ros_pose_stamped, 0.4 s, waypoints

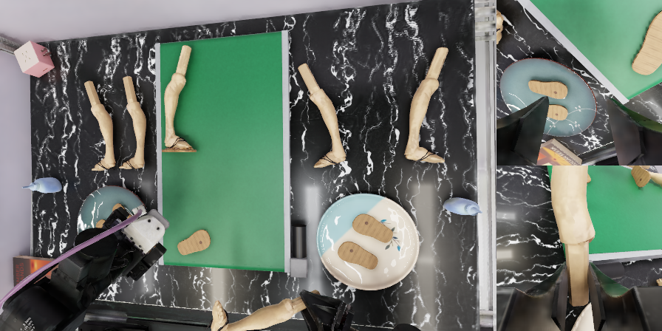R 178 -182 110, 32 92 -22, 88 -20 43, 21. L 301 158 130, 32 -8 -94, -70 -69 -18, 66. Camera 453 -198 705, -1 20 -98, -1 -98 -20
right_pose: {position: {x: 0.1779, y: -0.1817, z: 0.1097}, orientation: {x: -0.517, y: -0.586, z: -0.578, w: 0.235}}
right_gripper: {position: 0.0214}
left_pose: {position: {x: 0.3007, y: 0.1579, z: 0.1300}, orientation: {x: -0.903, y: 0.394, z: -0.166, w: 0.030}}
left_gripper: {position: 0.0662}

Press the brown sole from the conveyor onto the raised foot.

right_pose: {position: {x: 0.1772, y: -0.1813, z: 0.1092}, orientation: {x: -0.520, y: -0.585, z: -0.576, w: 0.238}}
right_gripper: {position: 0.0000}
left_pose: {position: {x: 0.2706, y: 0.1208, z: 0.1272}, orientation: {x: -0.884, y: 0.466, z: -0.048, w: 0.014}}
left_gripper: {position: 0.0657}
